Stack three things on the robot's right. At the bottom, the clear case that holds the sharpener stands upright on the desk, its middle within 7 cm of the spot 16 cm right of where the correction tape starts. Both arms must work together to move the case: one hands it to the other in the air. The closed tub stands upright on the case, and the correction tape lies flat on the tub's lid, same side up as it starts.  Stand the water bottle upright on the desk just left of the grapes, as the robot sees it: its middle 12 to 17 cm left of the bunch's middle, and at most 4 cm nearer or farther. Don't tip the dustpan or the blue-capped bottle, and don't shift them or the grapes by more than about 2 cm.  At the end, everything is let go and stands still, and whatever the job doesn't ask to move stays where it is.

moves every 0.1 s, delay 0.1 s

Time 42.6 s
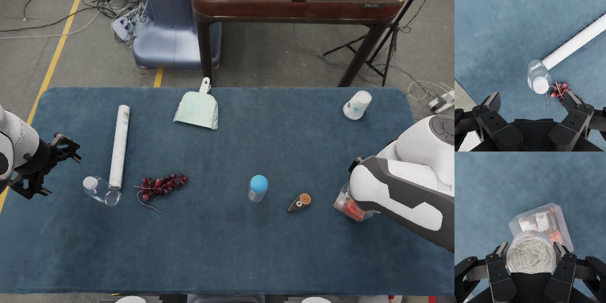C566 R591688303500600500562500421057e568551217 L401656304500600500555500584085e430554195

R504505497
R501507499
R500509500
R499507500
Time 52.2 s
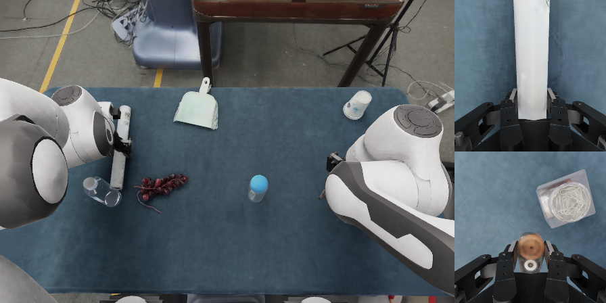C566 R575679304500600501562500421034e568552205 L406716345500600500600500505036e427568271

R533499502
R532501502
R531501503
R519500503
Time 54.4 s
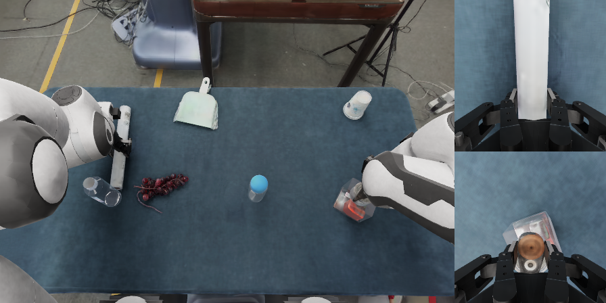C566 R596685304500600500562500421034e569551216 L406716345500600500600500505036e427568271

hold
hold
hold
R500500500500500500531 L500500500500500500529
R500500500500500500531 L500500500500500500529
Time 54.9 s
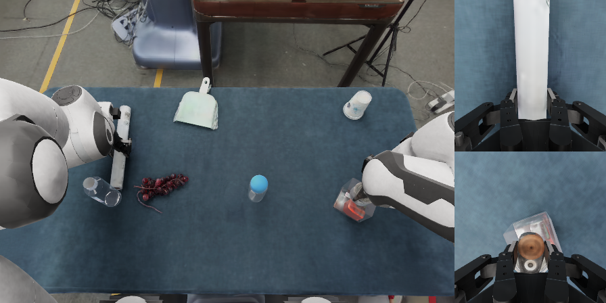C566 R596685304500600501562501421034e569551216 L406716345500600500600500505036e427567271

R500500500500500500531 L500500500500500500529
R500500500500500500523 L500499501500500500522
R500500500500500500515 L500499501500500500513
R500500500500500500507 L500500501500500500505
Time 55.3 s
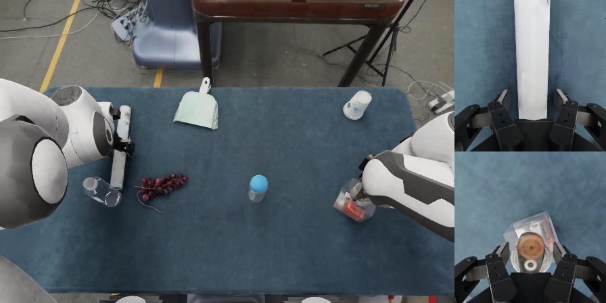C566 R596685304500600501562501421064e569551215 L406716344500600500600500505065e427567270

R500487500 L500487500
R500473500 L500473500
R500458494499500500508 L499457499
R501454489499500500508 L497453498
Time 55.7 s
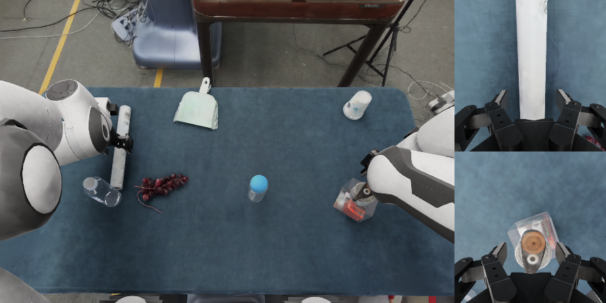C566 R596678305499600501562501422066e569552209 L406708345500600500600500505065e427564266

R501455485499500499518 L493455498499500500512
R501456484500500499512 L491455499499500500512
R501475488499500499509 L492467499500500500518
R501492495 L495480499500500500509
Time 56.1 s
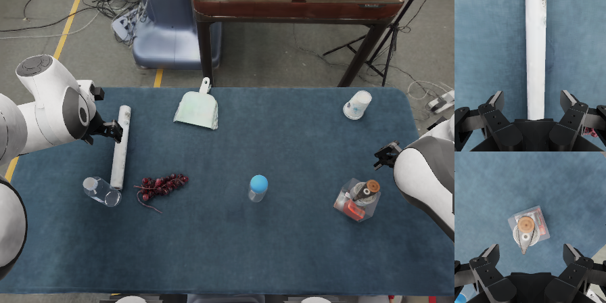C566 R596659299499600501562501422085e568555192 L402687345500600500600500505077e427557254

R501504500 L498491499500500500508
L498492500
R501498499 L498490500
R501499498 L498492499
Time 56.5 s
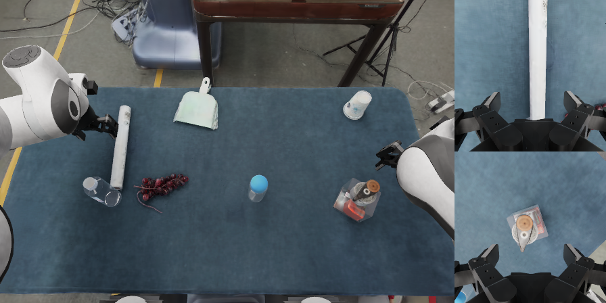C566 R596660300500600500562500422085e568555191 L402684344500600500600500505085e427555250

L498493500
L498493500
L498492500
L499496500
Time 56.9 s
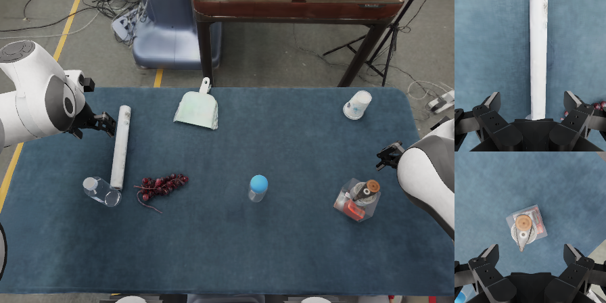C566 R596660299500600500562500422085e568555191 L401681344500600500600500505085e426555248

hold
hold
hold
hold
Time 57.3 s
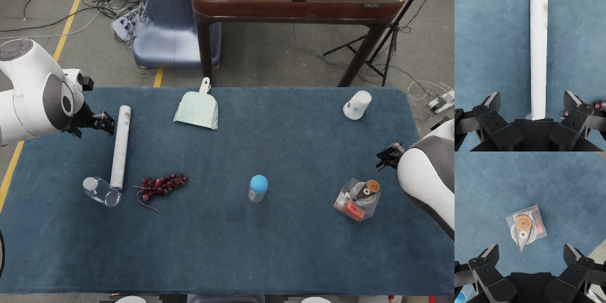C566 R596660299500600500562500422085e568555191 L401681344500600500600500505085e426555248

hold
hold
hold
hold
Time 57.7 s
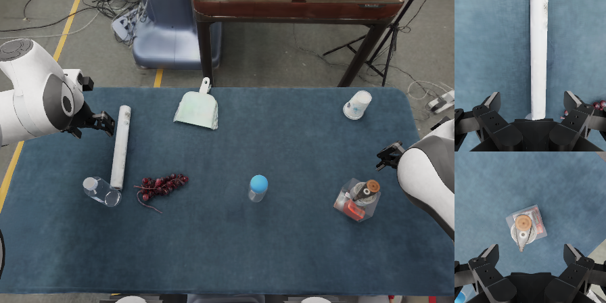C566 R596660299500600500562500422085e568555191 L401681344500600500600500505085e426555248

hold
hold
hold
hold
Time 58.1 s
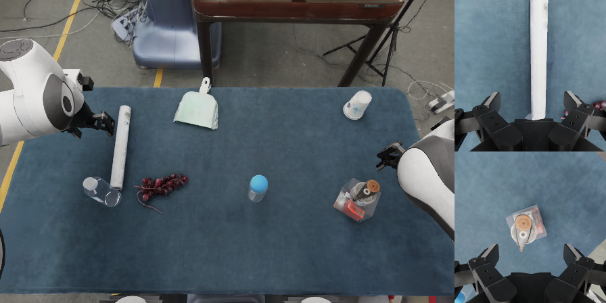C566 R596660299500600500562500422085e568555191 L401681344500600500600500505085e426555248

hold
hold
hold
hold
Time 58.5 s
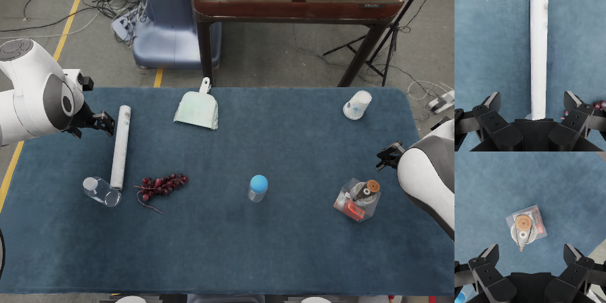C566 R596660299500600500562500422085e568555191 L401681345500600500600500505085e426555248

done
